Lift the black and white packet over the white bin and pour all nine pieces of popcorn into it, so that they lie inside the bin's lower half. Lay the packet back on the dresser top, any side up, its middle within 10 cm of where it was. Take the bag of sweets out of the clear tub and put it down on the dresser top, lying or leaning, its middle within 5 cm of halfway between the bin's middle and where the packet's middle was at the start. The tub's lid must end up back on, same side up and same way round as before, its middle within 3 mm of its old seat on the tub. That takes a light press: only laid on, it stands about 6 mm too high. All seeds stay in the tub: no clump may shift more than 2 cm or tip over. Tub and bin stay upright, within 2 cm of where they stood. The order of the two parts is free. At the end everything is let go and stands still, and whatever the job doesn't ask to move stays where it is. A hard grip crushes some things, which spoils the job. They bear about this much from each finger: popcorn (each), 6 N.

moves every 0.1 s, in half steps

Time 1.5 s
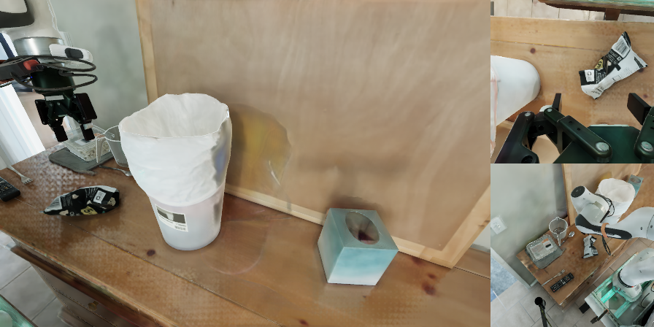C534 R402577377518595474407525528087e355489281

R494520498506518502500
R488540496512534502500
R482564496520554504500
R480578494524566505500
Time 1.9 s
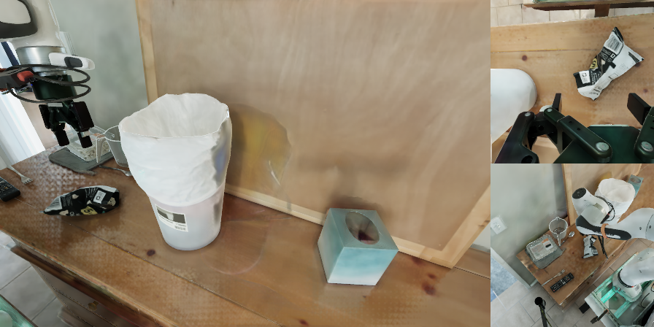C534 R400583377512596475413522543087e355489281

R480584492528574505500
R478584489530576505500
R478580487530576503500
R478578483530576503500
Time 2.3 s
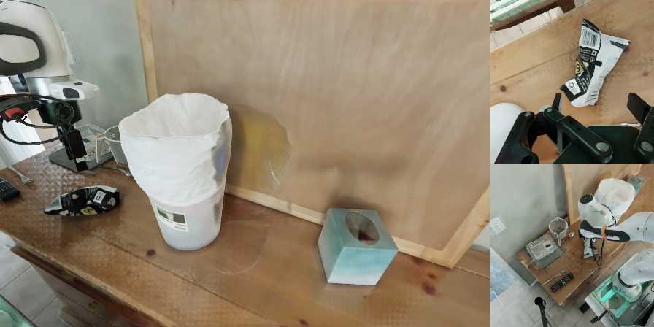C534 R397595377503599483431514571087e354489281

R482564484526566501500
R486550486522556501500
R492528490516538498500
R498510494512522498500
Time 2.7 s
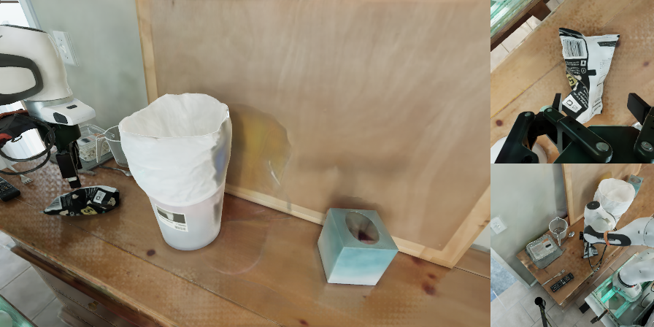C534 R394605375497600493454505589087e352490278

R500500496508512496500
R502496498506508496500
R502496498506508498500
R502496498506506498500
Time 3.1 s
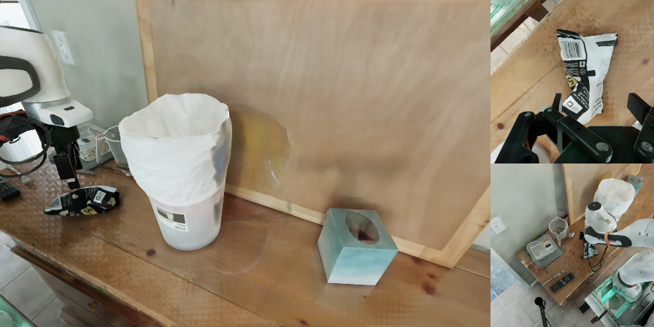C534 R394605375498600494456504590087e351490277

R502498498504504498500
hold
hold
hold
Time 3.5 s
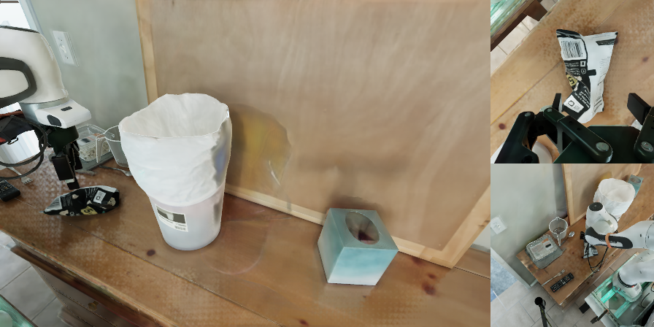C534 R394604374499600496458503591087e350491276

hold
hold
hold
R500518502
R502534502
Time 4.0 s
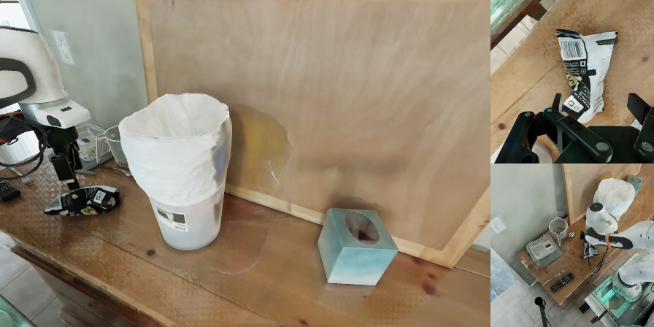C534 R394605375499600497458503591087e350491276

R502552502502500500500
R500564502
R500570502
R500570502500500500500
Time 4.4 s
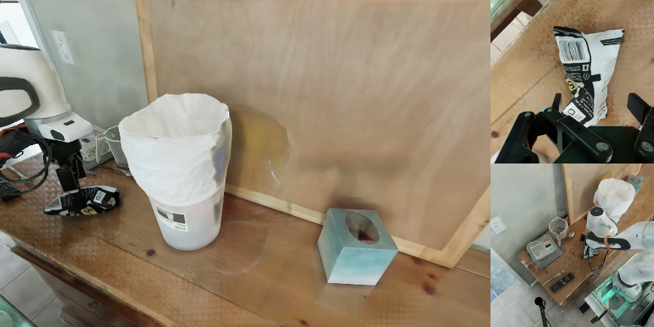C534 R394613374500600499458501591087e351490279

R500570504
R500568504502500500500
R498564504
R498560504
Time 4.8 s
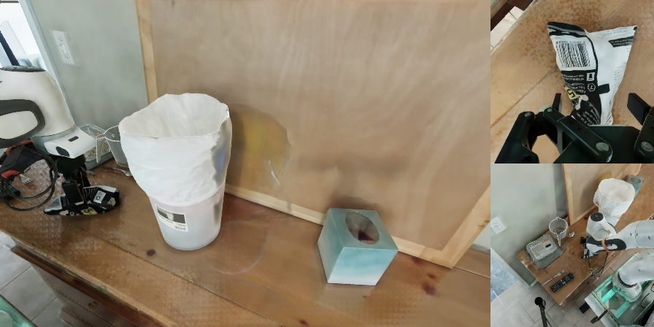C534 R395621374501600500459500591087e354488284

R498542504
R498526506
R498514506
R498508506
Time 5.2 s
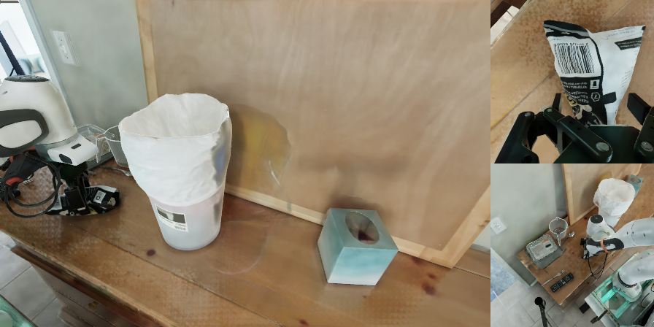C534 R395625374500600500459500591087e356488288

R498506506
R498506506
R500504506
R500504506
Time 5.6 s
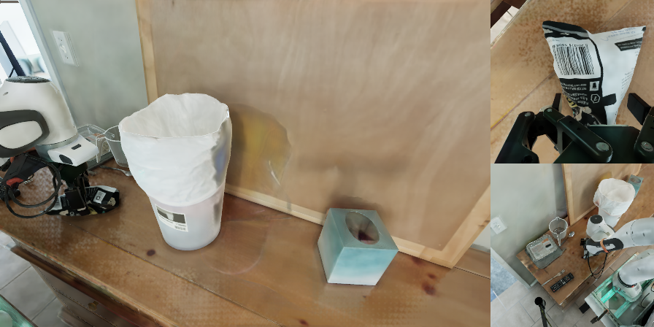C534 R394626374500600500459500591087e356488289

R500502506
R502500504
hold
hold
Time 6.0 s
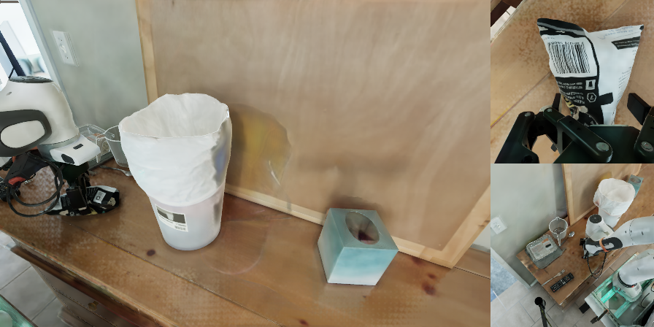C534 R394626375500600500458500591087e357487290

hold
hold
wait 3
R500498498500498500467
R500498498500498500467
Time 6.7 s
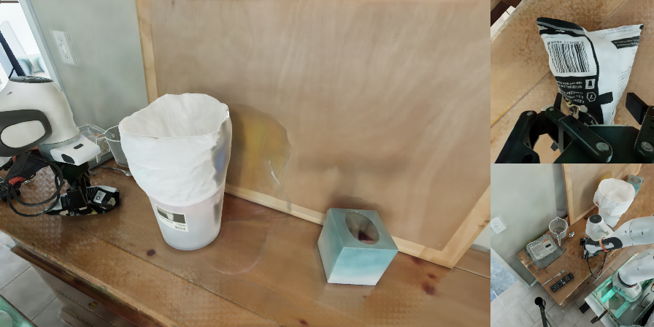C534 R394626375500600500459500591080e357487290

R500498498500498500470
R500498498500498500479
R500498498500498500483
R500498498500498500483
R500498498500498500483
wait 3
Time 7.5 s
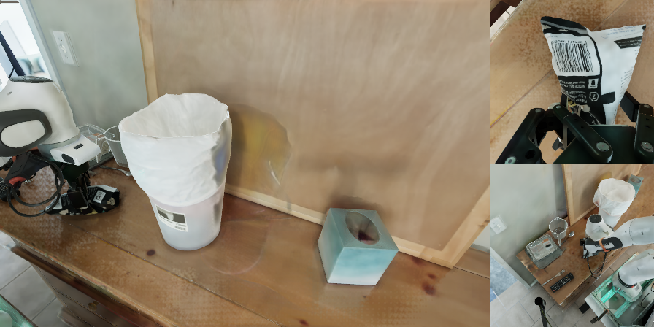C534 R394626375500600500458500591072e357487290

hold
R504468504502502498490
R508440512502504494490
R523406547504512484490
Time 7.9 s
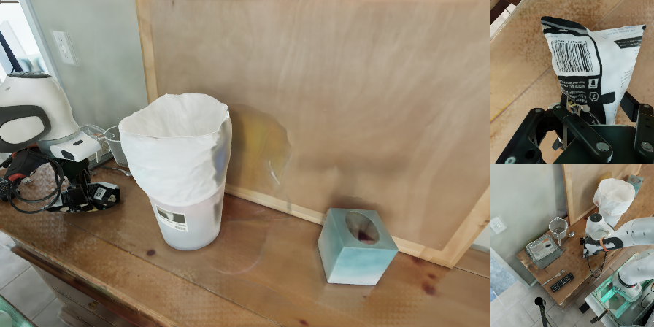C534 R396622377501600501458500591072e356488288

R538382577509522474490
R546370585509530470490
R548366583509534470490
R543358555505536476490
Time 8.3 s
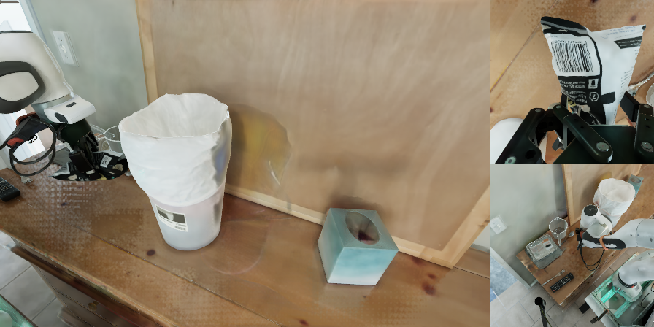C534 R403603388516599506469499595072e350489283

R537352531502538482490
R532342507500538486490
R528334493500540488490
R524330485498540490490
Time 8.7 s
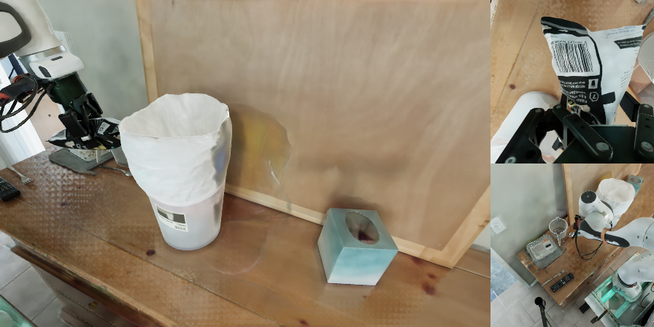C534 R408578390524597504486500599072e345491279

R522330485498540490490
R522334485498538492490
R522340487498538492490
R536362483498534496490
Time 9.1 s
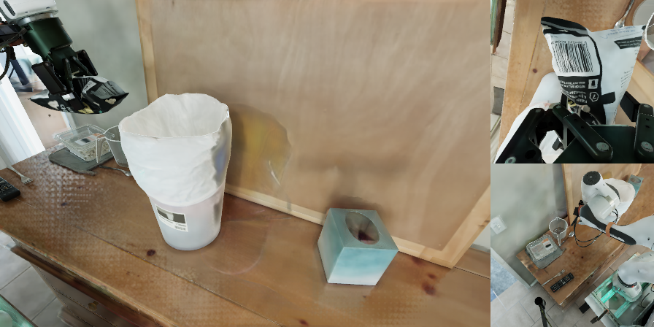C534 R413552385529596500503499600072e340493277

R551382477500532500490
R579422464500528508490
R601452452500524514490
R615482449500518520490
